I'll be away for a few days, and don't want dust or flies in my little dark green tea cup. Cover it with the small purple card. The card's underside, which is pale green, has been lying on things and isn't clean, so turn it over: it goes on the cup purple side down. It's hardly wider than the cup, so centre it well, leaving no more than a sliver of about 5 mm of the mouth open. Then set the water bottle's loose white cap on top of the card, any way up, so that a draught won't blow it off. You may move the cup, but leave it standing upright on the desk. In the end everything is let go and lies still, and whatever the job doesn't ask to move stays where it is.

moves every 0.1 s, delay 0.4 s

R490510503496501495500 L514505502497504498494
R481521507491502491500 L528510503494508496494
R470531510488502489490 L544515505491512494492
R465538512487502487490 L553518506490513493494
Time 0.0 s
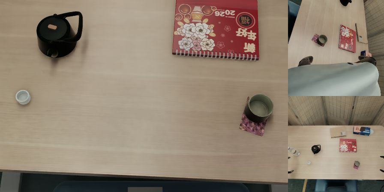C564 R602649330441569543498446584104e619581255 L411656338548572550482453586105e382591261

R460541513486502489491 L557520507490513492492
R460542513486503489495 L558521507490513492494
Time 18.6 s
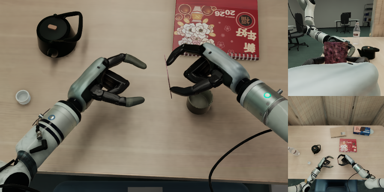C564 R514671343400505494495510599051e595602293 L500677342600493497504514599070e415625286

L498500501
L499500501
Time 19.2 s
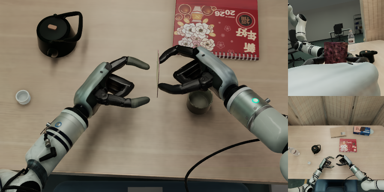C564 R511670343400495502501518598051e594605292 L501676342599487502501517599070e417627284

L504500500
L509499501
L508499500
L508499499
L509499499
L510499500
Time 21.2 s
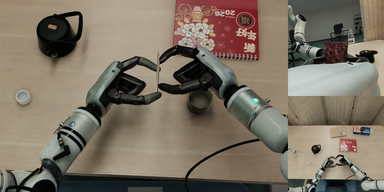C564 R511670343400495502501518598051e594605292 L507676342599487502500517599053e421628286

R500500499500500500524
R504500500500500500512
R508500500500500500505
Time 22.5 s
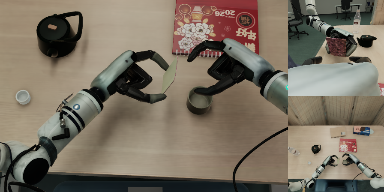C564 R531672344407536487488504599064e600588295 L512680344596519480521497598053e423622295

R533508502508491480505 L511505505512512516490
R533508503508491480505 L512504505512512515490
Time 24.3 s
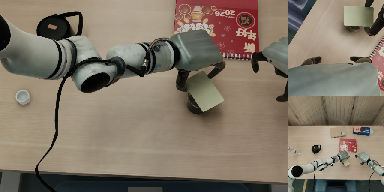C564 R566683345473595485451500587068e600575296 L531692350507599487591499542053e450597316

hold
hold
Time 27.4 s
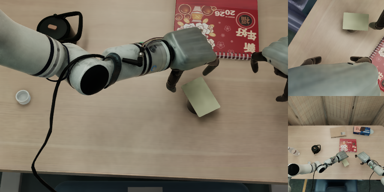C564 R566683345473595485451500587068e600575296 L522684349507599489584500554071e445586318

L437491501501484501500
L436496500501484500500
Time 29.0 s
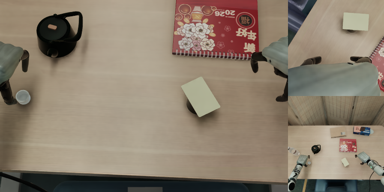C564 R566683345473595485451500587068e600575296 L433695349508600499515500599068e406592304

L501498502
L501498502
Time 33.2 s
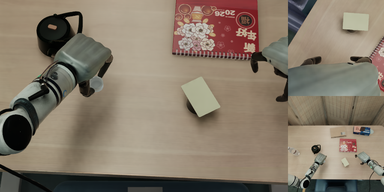C564 R566683345473595485451500587068e600575296 L482688348507600497552500586029e428590315

L561504498500515500490
L560506498500514500490
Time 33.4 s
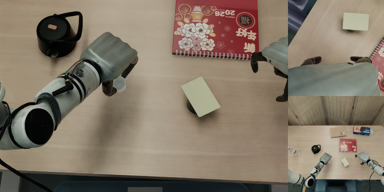C564 R566683345473595485451500587068e600575296 L495687347507600496560499580029e435590317

L554510498500513500490
L548513497500513500490
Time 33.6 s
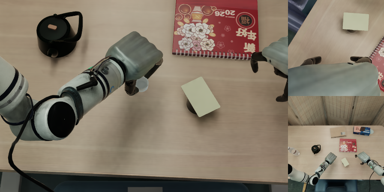C564 R566683345473595485451500587069e600575296 L507687347506600495567500574029e442590318

L532516498500509500490
L520518498500504500490
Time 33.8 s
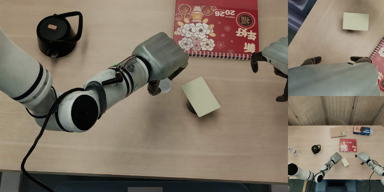C564 R566683345473595485451500587069e600575296 L519688347505600495575500567029e449591317

L509515498
L504509498
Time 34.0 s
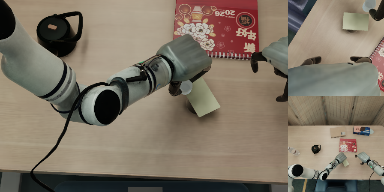C564 R566683345473595485451500587069e600575296 L528691346505600494580499560029e454593316

L501505499
L500504500
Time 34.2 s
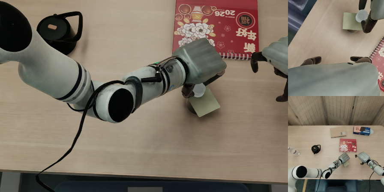C564 R566683345473595485451500587069e600575296 L533694346505600494582499557029e457596315

L500503500
L499502499
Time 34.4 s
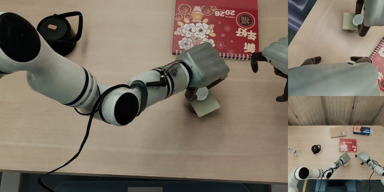C564 R566683345473595485451500587069e600575296 L534696346505600494582499557029e458599314

L499502498
L499502498
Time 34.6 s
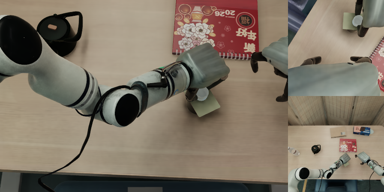C564 R566683345473595485451500587069e600575296 L534696346505600494582499557029e458599314

L499502498
L499502499
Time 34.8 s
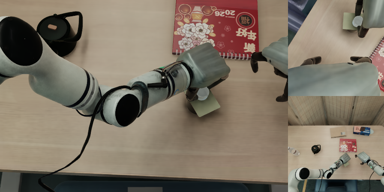C564 R566683345473595485451500587069e600575296 L534696346505600495582499557029e458599313

L499502499
L499502498
L499502499
L499502499
L499502499
L499502499
L499502498
L499501498
L499501499
L499501499499501500526
L499501499499501500526
L499499499500500500513
L501494503501500499505
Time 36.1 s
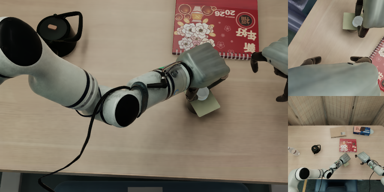C564 R566683345473595485451500587069e600575296 L534696346505600495582499557029e458600313

L502487503
L502479504
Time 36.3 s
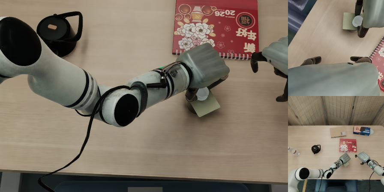C564 R566683345473595485451500587069e600575296 L533697345505600493583500556041e458600313

L483472501500495498516
L462469498498490496516
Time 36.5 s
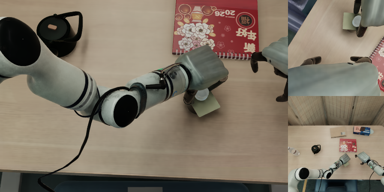C564 R566683345473595485451500587069e600575296 L533697345505600493583500557042e458599314

L446480497496488495521
L441489496497488495516
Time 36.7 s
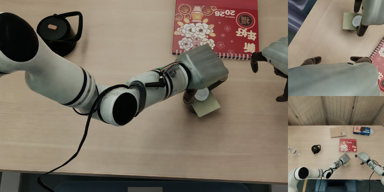C564 R566683345473595485451500587069e600575296 L533694345504600492583501556042e457596315

L455496497497489496510
L472497499498491496506
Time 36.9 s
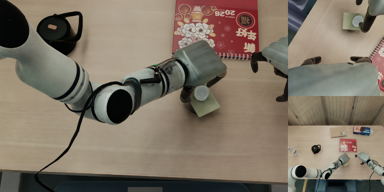C564 R566683345473595485451500587069e600575296 L526688343507599491579500561054e451592317

L489497502500496497505
L496498502
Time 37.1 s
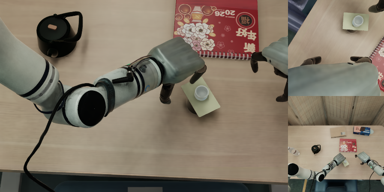C564 R566683345473595485451500587069e600575296 L514686342511599489574499568065e443590318

L501497503
L501497503
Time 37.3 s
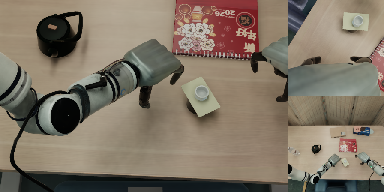C564 R566683345473595485451500587069e600575296 L508686341514598487569499572067e437590317

L501497503
L501497503
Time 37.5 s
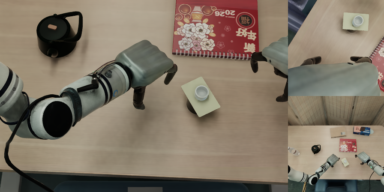C564 R566683345473595485451500587069e600575296 L507687341515598487568499573068e435591317

L500498503
L500498502
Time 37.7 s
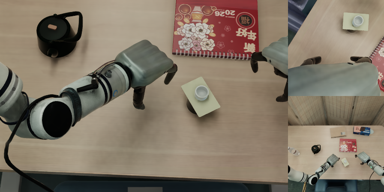C564 R566683345473595485451500587069e600575296 L507686341515598487568499573068e435591317

hold
hold
hold
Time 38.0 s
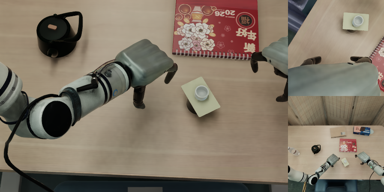C564 R566683345473595485451500587069e600575296 L507686341515598487569499573068e435591317

hold
hold
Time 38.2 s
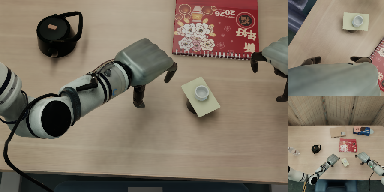C564 R566683345473595485451500587069e600575296 L507686342515598488568498573068e435590317

hold
hold
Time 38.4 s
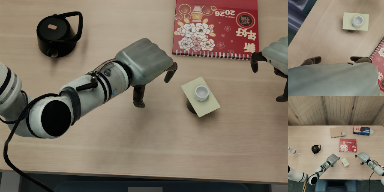C564 R566683345473595485451500587069e600575296 L507686342516598488568498573068e435590317

hold
hold
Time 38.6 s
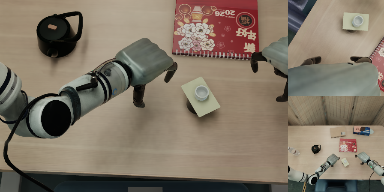C564 R566683345473595485451500587069e600575296 L507686342516598488568498573068e435590317

hold
hold
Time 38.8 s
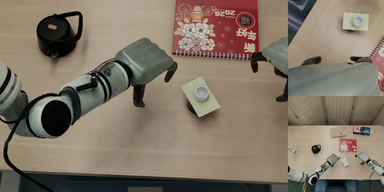C564 R566683345473595485451500587069e600575296 L507686342516598488568498573068e435590317

hold
hold
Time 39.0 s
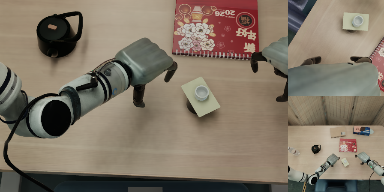C564 R566683345473595485451500587069e600575296 L507686342516598488568498573068e435590317

hold
hold
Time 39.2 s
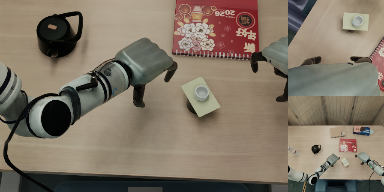C564 R566683345473595485451500587069e600575296 L507686342516598488568498573068e435590317

done
